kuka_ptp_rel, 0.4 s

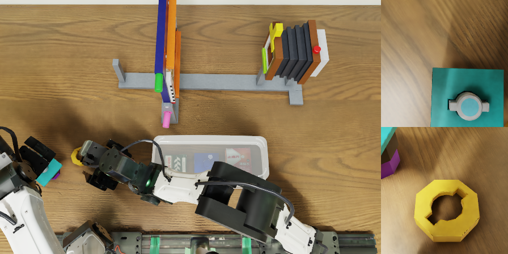R joints 69 127 72 24 2 -1, 218 285 49, 35 78 -53, 92 -40 1, 73. L joints 39 57 44 -48 -7 -14, 176 421 145, 29 40 -87, 83 -56 1, 93. Camera 22 31 890, 33 -1 -94, 0 -100 1

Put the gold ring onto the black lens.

R: PTP_REL {A1 -0.08, A2 5.28, A3 6.34, A4 -1.00, A5 -0.16, A6 -0.12}
R: GRIP(73.7)
L: PTP_REL {A1 5.33, A2 2.33, A3 5.46, A4 -3.94, A5 2.26, A6 4.87}
L: GRIP(92.6)
